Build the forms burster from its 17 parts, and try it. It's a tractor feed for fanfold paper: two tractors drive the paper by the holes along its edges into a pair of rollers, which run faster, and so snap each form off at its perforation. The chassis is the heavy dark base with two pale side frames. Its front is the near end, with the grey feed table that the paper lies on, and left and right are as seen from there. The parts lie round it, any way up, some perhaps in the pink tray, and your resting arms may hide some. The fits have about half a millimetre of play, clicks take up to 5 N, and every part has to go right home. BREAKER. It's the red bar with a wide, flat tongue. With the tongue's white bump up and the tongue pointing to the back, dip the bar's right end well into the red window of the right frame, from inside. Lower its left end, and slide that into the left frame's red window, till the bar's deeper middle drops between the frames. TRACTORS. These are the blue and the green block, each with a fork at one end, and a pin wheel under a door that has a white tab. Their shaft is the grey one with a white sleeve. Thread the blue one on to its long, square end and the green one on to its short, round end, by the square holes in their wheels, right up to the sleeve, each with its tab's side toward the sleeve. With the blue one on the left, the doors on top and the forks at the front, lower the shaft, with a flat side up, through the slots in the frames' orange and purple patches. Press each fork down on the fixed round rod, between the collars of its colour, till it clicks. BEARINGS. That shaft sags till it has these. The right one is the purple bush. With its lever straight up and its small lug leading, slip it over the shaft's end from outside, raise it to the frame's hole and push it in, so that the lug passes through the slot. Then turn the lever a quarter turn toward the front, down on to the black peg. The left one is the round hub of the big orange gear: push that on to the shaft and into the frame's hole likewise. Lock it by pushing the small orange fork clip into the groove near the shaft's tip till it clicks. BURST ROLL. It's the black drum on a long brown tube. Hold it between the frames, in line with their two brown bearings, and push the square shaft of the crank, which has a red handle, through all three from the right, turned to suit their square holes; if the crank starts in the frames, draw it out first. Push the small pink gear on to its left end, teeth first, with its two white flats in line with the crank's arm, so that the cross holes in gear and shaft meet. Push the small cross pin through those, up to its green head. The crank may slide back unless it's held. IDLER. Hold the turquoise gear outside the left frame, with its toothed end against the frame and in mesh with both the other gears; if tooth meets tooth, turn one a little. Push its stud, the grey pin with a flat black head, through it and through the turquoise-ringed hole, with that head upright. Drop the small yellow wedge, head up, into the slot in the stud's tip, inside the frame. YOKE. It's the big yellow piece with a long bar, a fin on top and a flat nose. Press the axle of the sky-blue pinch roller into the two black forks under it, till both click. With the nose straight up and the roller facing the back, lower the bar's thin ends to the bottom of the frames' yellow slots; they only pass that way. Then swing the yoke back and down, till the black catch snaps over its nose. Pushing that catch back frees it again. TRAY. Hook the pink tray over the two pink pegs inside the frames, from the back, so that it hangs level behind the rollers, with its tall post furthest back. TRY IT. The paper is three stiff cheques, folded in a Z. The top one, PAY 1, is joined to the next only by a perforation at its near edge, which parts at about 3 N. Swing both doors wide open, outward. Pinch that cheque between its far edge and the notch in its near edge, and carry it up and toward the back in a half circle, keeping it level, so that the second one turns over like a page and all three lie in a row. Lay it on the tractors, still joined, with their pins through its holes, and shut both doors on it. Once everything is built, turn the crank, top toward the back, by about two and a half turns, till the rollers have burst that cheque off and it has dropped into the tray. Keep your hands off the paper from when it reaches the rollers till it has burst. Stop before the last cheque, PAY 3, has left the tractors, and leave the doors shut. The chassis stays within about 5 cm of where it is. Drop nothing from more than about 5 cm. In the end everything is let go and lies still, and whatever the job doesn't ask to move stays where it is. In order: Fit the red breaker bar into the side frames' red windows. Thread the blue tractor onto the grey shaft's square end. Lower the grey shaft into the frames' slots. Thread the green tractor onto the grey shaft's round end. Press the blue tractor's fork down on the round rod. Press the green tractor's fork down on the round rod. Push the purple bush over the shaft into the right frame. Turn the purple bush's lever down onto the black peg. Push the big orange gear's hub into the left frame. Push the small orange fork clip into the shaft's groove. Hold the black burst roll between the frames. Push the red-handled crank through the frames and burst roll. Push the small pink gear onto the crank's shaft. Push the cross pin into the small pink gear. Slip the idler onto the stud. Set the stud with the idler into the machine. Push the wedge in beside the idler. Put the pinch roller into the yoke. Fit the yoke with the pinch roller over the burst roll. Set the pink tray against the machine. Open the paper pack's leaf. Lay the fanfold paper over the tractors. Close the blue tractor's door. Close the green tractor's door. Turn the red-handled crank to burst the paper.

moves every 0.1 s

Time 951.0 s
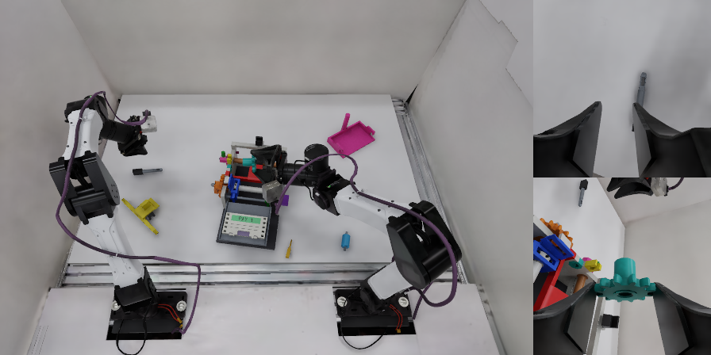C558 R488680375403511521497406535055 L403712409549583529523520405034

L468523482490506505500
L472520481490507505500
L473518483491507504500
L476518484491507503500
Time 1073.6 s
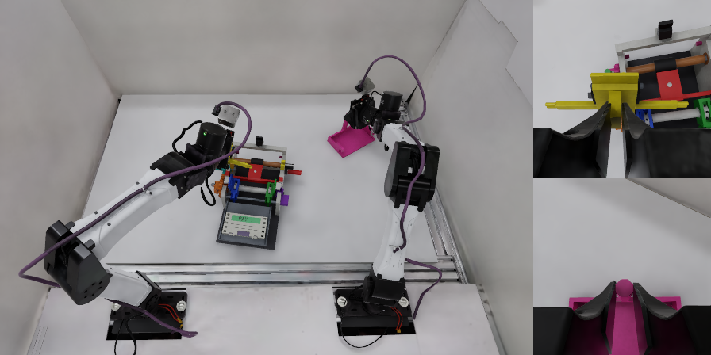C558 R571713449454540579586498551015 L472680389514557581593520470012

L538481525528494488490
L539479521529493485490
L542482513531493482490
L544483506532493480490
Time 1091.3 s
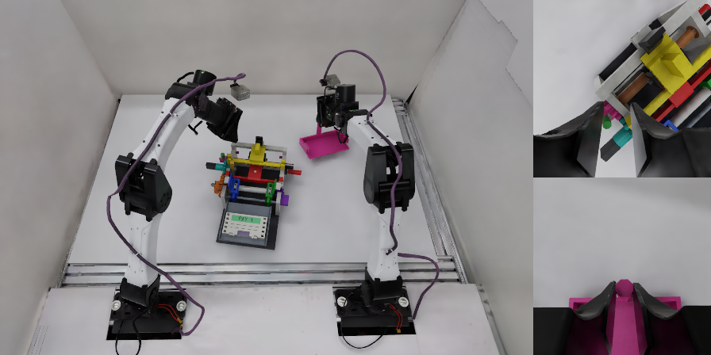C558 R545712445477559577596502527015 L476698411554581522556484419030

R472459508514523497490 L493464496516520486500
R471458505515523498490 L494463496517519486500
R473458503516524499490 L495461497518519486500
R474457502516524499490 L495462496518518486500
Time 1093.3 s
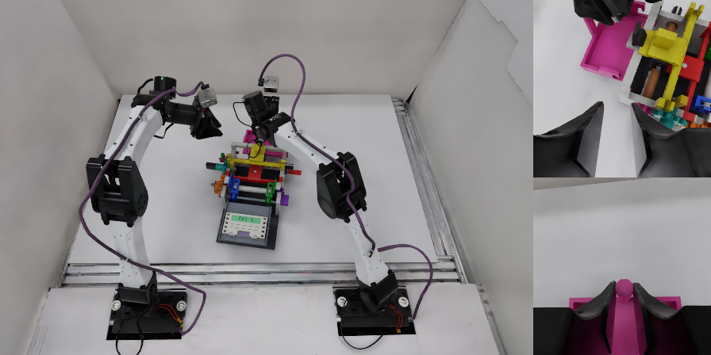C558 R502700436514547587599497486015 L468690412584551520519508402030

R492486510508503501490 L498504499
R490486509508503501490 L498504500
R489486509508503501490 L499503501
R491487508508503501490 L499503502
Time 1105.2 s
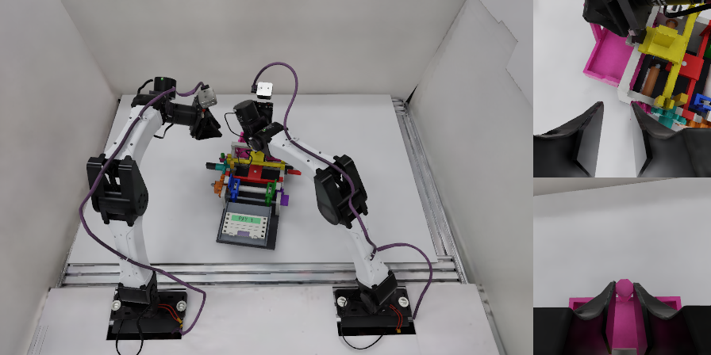C558 R498698430516541590599498484016 L468691412583552520519506402030

R499497493
R499498493
R499498492
R499499492
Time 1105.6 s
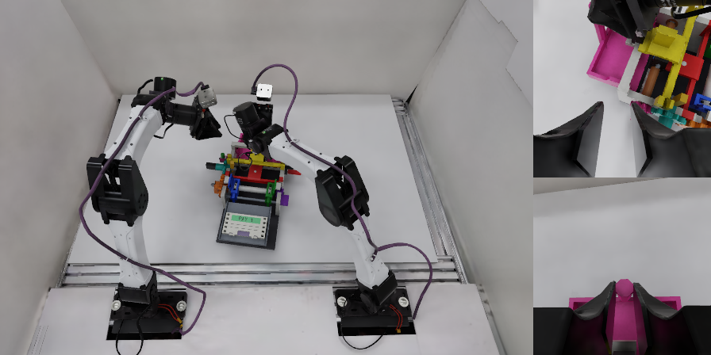C558 R498698429516541590599498484016 L468691412583552520519506402030

R499499494
R499499497
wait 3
R499500499
R499501498
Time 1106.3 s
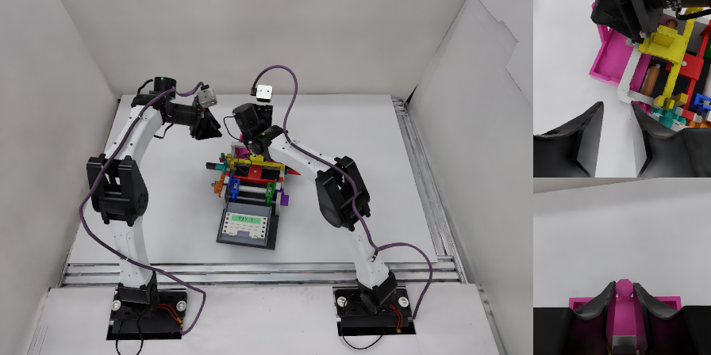C558 R498698428516540590599498483016 L468691412583552520519506402030

R499502498
R499503498
R499504499
R499503500
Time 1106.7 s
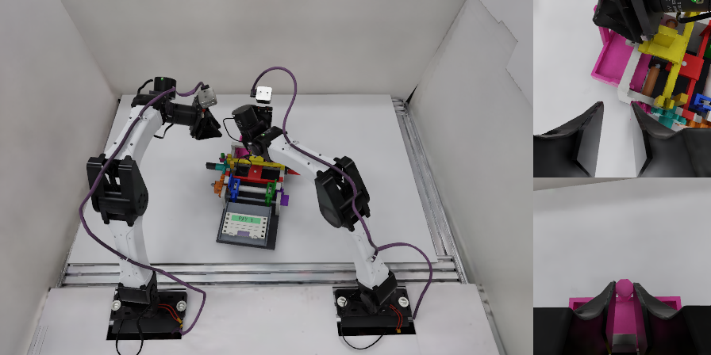C558 R497699427516541590599498483016 L468691412583552520519506402030

R499503500
R499503500
R499504500
R499504500
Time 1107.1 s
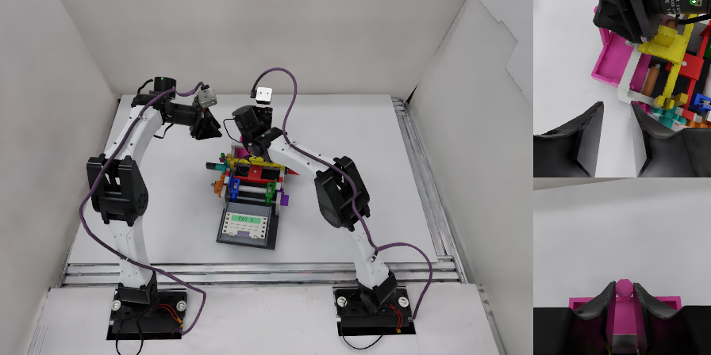C558 R497699427516541590599498483016 L468691412583552520519506402030

R499503500
R499503500
R499502500
R499502500
R499502500
R499502500
R500502500
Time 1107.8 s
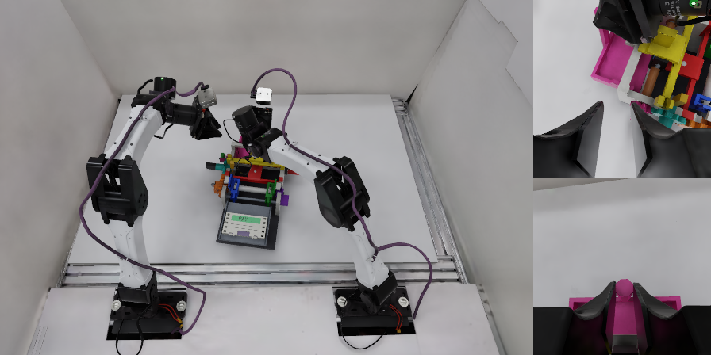C558 R497700427516540590599498483016 L468691412583552520519506402030

R500502500
R500502500
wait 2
R500501500499500500518
R500501500499500500518
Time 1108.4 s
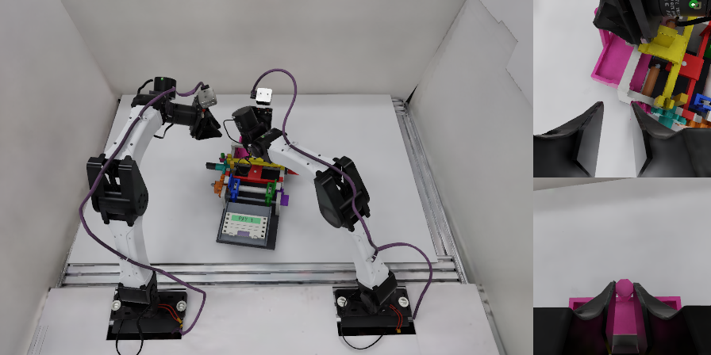C558 R497700427516540590599498483023 L468691412583552520519506402030

R500501500499500500517
hold
hold
hold
hold
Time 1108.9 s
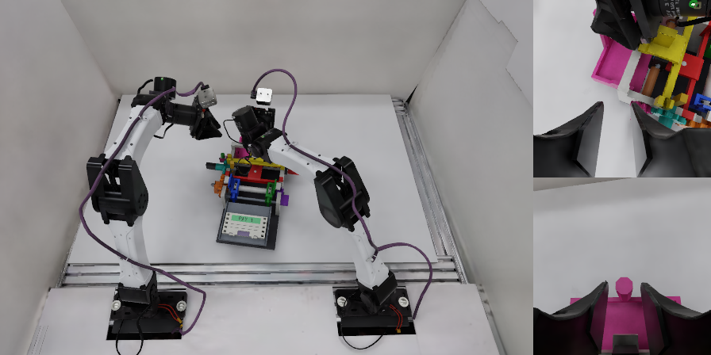C558 R497700427516540590599499483032 L468691412583552520519506402030

hold
hold
hold
hold
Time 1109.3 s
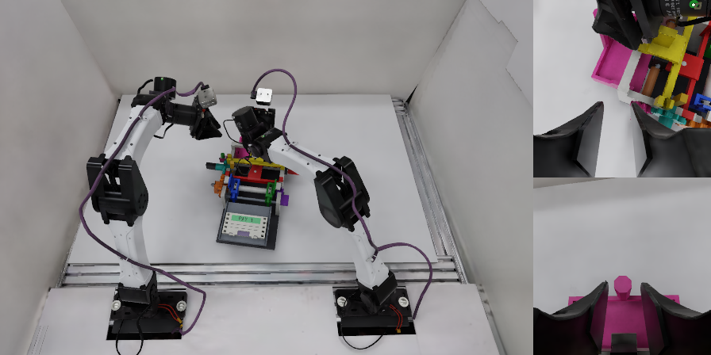C558 R497700427516541590599498483032 L468691412583552520519506402030

R498494498
R498490495
R498486492
R498481490
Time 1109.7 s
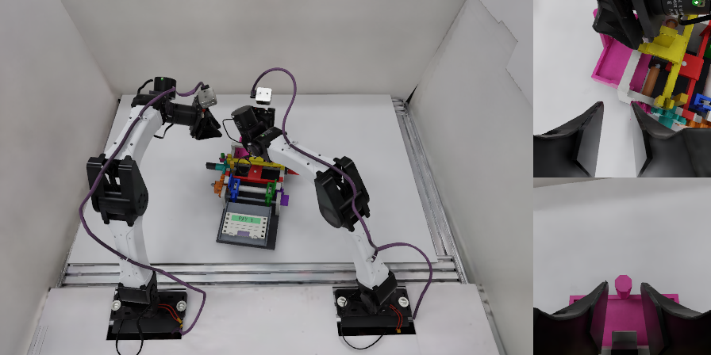C558 R497699426516542589599497483032 L468691412583552520519506402030

R499473490
R500464492
R511466495499494501500
R522474496495487501500
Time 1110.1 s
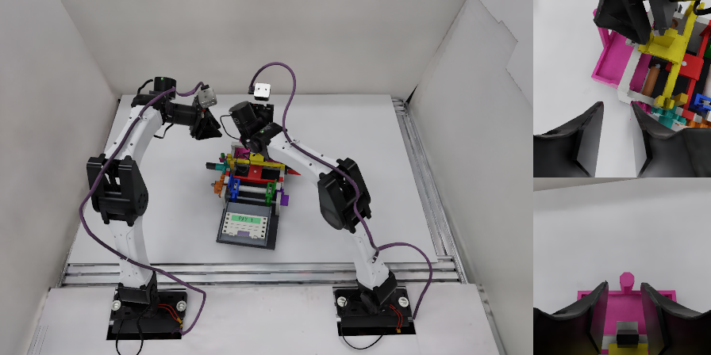C558 R496693424513542590599498486032 L468691412583552520519506402030

R530488493491480500500
R538502492489475498500
R536512489489472498500
R528515485490469499500
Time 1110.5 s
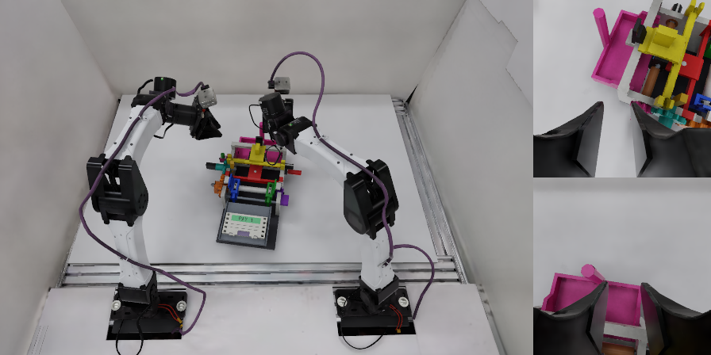C558 R509691422498552585600498503032 L468691412583552520519506402030

R519512480493467502500 L501492500
R516507477496466503500 L502483499499500501500
R516503472500465505500 L512484489497501505500
R516501470502465506500 L523488481496502508500
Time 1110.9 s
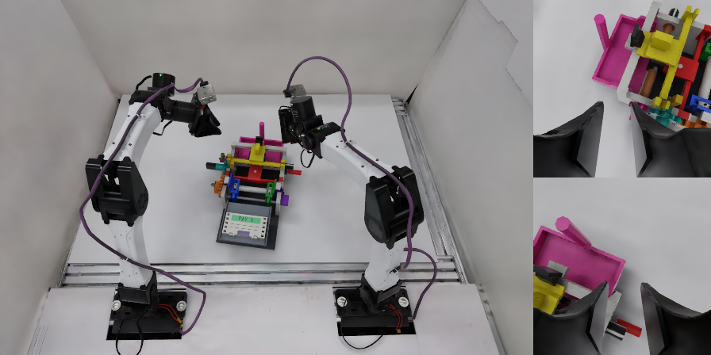C558 R519695414476560577596502528032 L468687411583553519519506402030

R507499479504473505500 L521499481495502508500
R502497480505475506500 L526504475494503510535
R500499479506476506500 L523505473494502512535
R505503474505476506500 L522504471494502513525
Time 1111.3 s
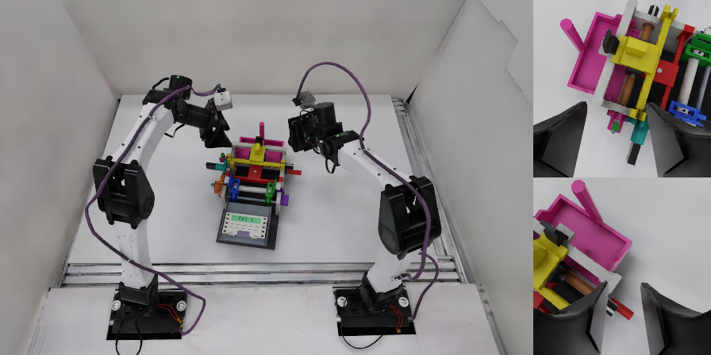C558 R522696407458558570588507547032 L477690403578561512514501401064

R510501472506477506500 L524505465494503515500
R508498472508476507500 L524507462495503516500
R506498470509476507500 L521509462495503516500
R505499467510476507500 L517511460495503517500
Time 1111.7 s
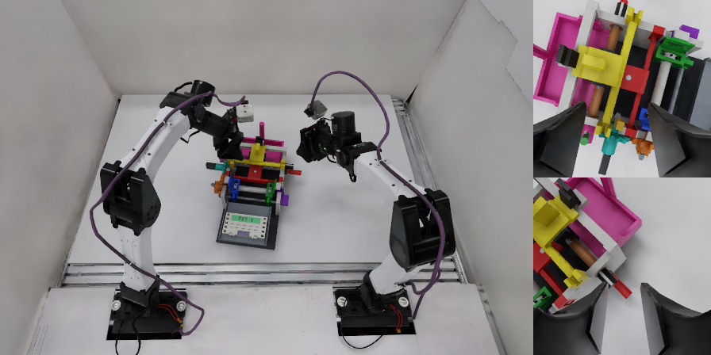C558 R527696399444553564579510561032 L486691392571571504507498400065

R505499465510476508500 L513514458495503519500
R504499465510476508500 L510516459495503519500
R503499462512476509500 L508515457496503520500
R503500459513476509500 L506514457497504520500
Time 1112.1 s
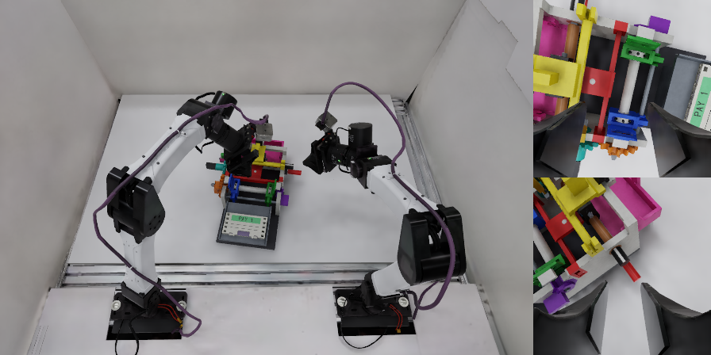C558 R530696389431545557567511573032 L491695378558581497501495400065

R502501460512477509500 L502512461498503519500
R502499459513477510500 L499511460499504520500
R502498456514476511500 L496511458500504521500
R501501459513479509500 L495509464501504519500
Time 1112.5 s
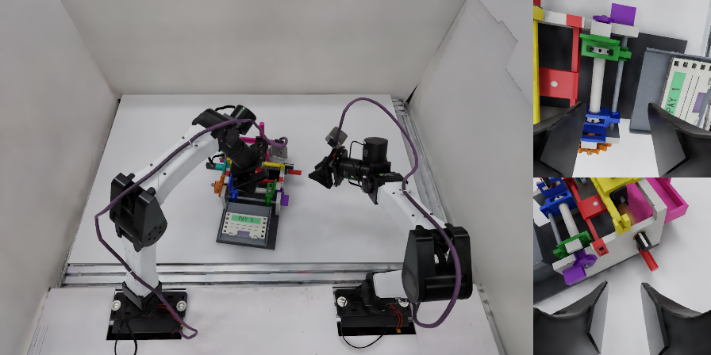C558 R533696379420535549554508584032 L493698365544590492495494400065

R500500455514478510500 L493508463502505520500
R499500453515478511500 L490507463503505520500
R500503457513480510500 L488508469503504518500
R498502469509485508500 L487507469504505519500
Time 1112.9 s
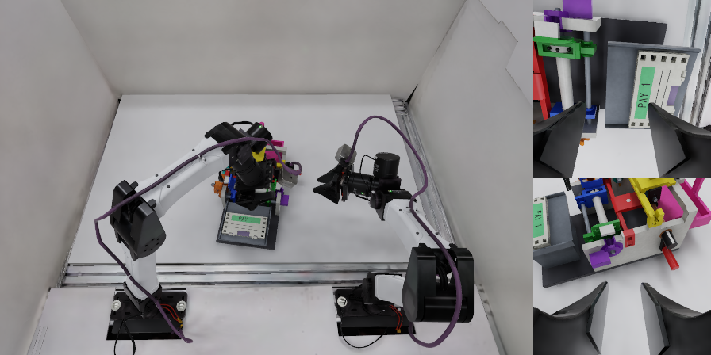C558 R534696368412524540542502591032 L493700354529595492488495401065

R496501482507489506500 L486506473505505518500
R496503488504492504500 L486506475505504517500
R498505490502494503500 L487505481504503514500
R499506491501495503500 L487507488504501511500
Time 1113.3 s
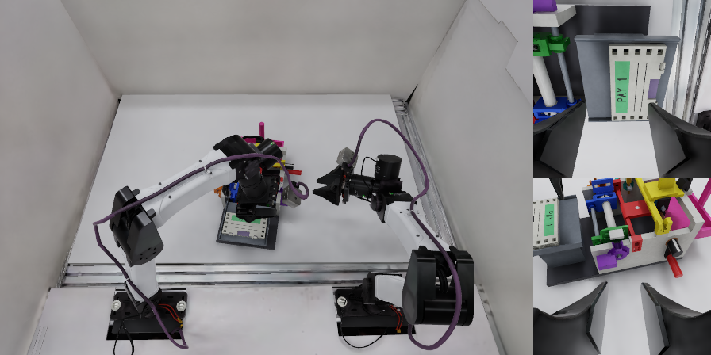C558 R533694366409520537537499593032 L491702346517598494482497402065

R499506491500495503500 L488509493503501509500
R499506492500496502500 L489512494503501508500
R499504495500497502500 L494511495503501506500
R499503497 L496510496504501505500
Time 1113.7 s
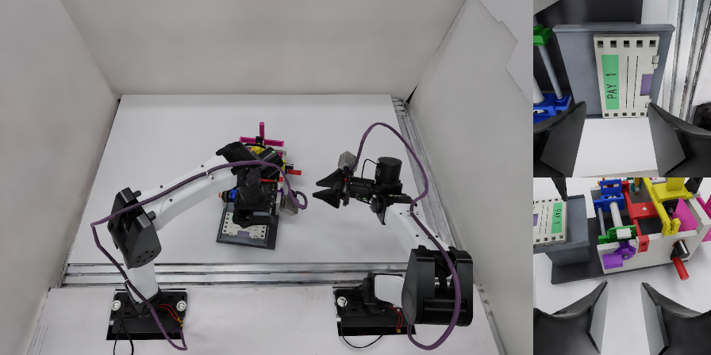C558 R533695364408518534534498594032 L488705343510599493480495402065

R500503499 L498508498504501504500
R500502501 L499507499504501504500
R500502501 L499507500504501503500
L499505500504500503500
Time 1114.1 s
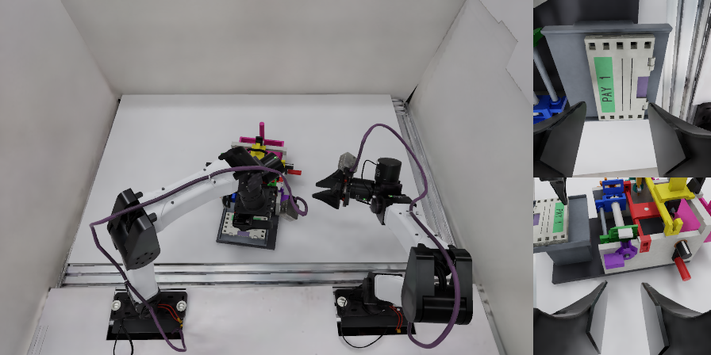C558 R532696364407517533533499594032 L487707342508600494479496402065

L499504501503500502500
L500501503503500502500
L500501503503500501500
L500501502503500501500
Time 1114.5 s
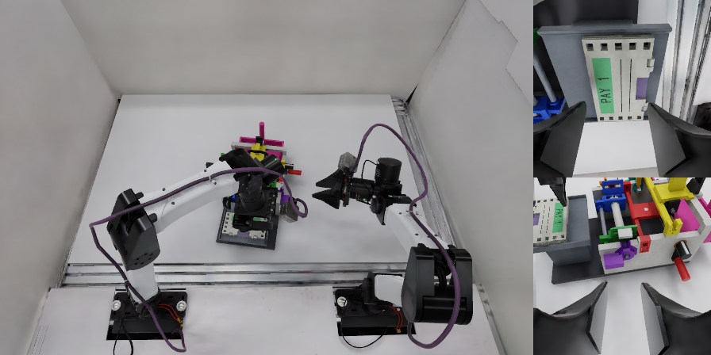C558 R532696364407517533533498594032 L487707342507600495479496402065

L500501503503500501500
hold
hold
hold
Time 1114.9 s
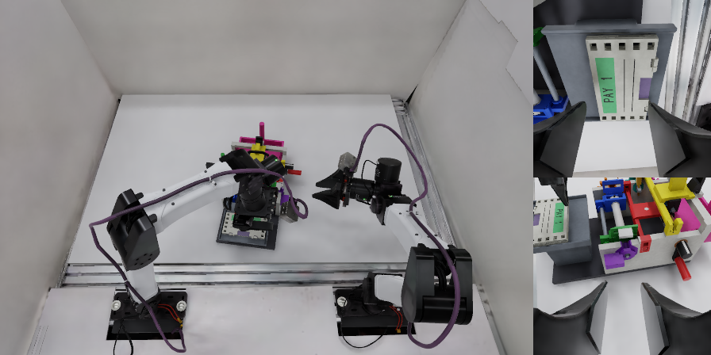C558 R532696364407517533533499594032 L487708343507600497479498402065

hold
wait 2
L500503499
L500505499
L500508499
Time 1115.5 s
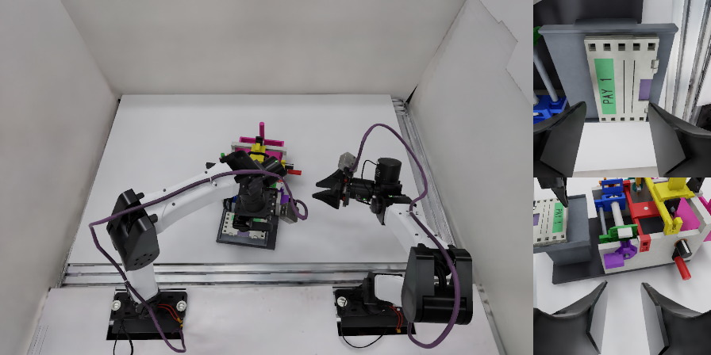C558 R533696364407517533534499594032 L487709343506600497479498402065

L501508500501500500500
L502508501
L503508502
L503505502
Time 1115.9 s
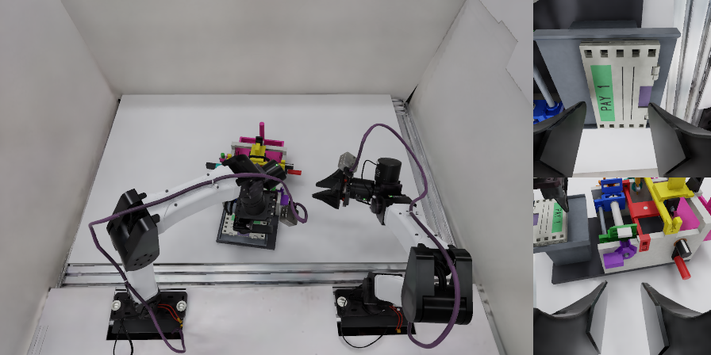C558 R533696364407518533534499594032 L487711342505600498479499402065

L502503502
L501501501
hold
hold
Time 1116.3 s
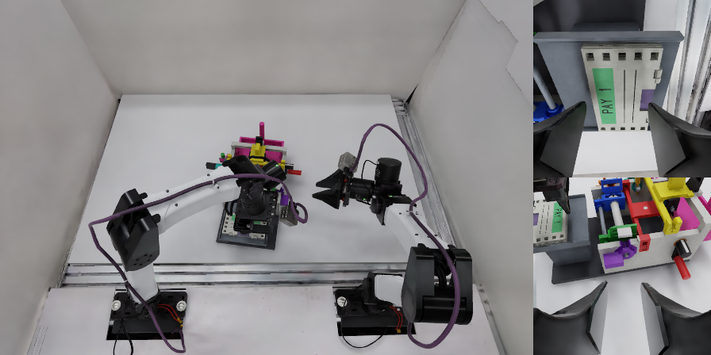C558 R533696364407518533534499594032 L487712343506600498479499402065

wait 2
L500500500
L500501500
hold
L500502500
hold
L500502501
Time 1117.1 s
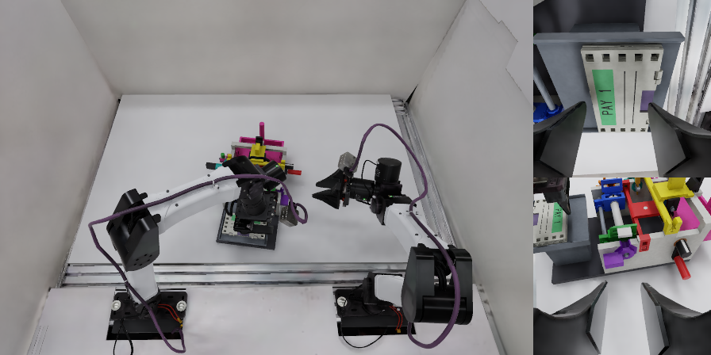C558 R533696364407518533534499594032 L487712343506600498479499402065

L500502501
L500502501
L500502500
L500503500
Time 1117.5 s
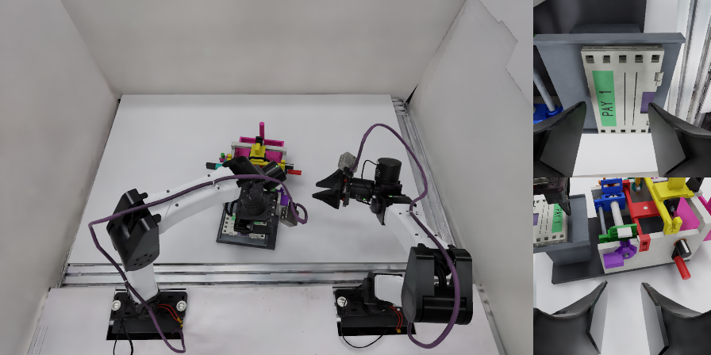C558 R533696364407518533534499594032 L487713343506600498479499402065

L500503500
L500502500
L500502501
L500502501
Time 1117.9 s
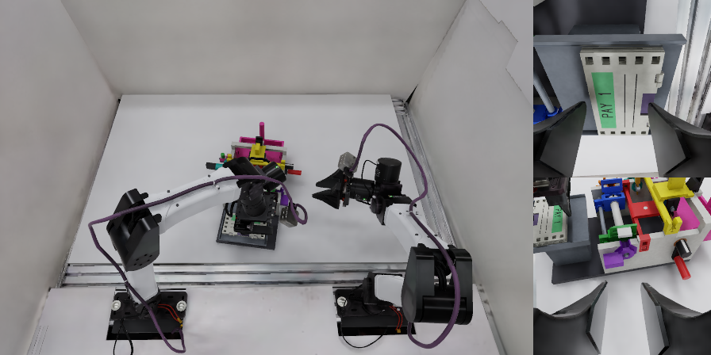C558 R533696364407518533534499594032 L487714343506600498479499402065

L500502501
L500502501
L500502500
L500503500
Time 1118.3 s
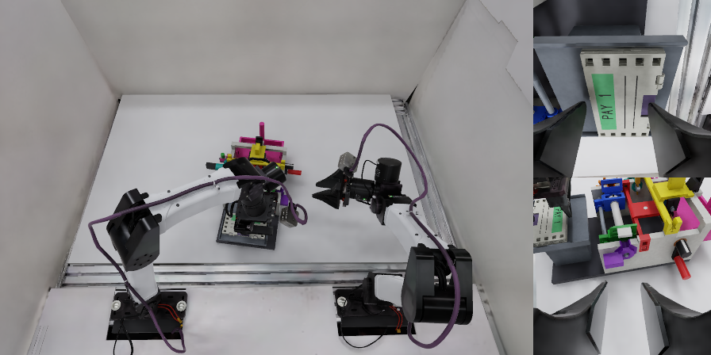C558 R533696364407518533534499594032 L487714343506600498479500402065

L500503500
L500503500
L500503500
L500500500
hold
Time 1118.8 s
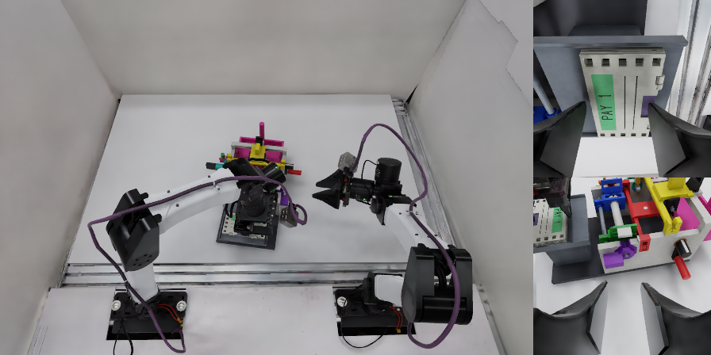C558 R533696364407518533534499594032 L487714343506600499479500402065

hold
hold
hold
L501499500
hold
hold
L501499501
L501499501
L502499501
L502499501
L501499501
hold
hold
hold
hold
L499502499
L499502499
L499502499
L499502499
L499502499
L499502499
L499502499
L499502499
L499502499
L499502499
L499502499
L499502499
L499502499
L499502499
hold
L499501499
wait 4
L499501499500500500494
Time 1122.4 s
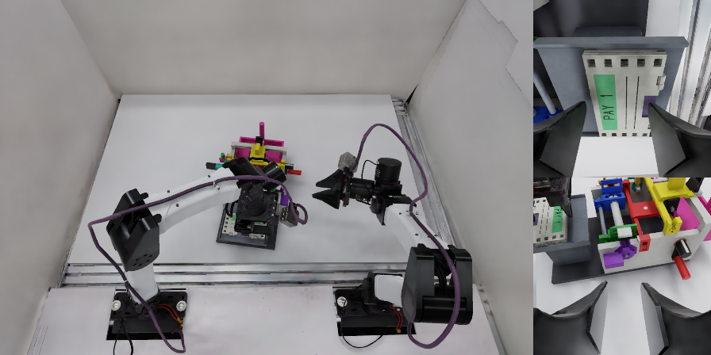C558 R533696364407518533534499594032 L487714343507600499479500402065

L499501499500500500494
L500500500500500500489
L501499501501500500489
L501499501501500500489
